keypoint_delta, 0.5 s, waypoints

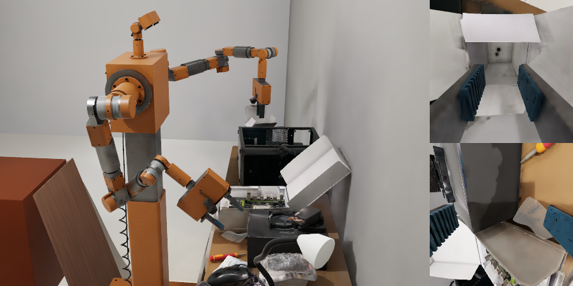R 50 759 1378, 76 64 -9, -63 77 7, 88. L 219 652 2192, 0 100 1, -19 -1 98, 34. Camera 862, 0 34 94, 100 0 0

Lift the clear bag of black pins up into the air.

R490466387511446538547471513 L501498499501499496499499505
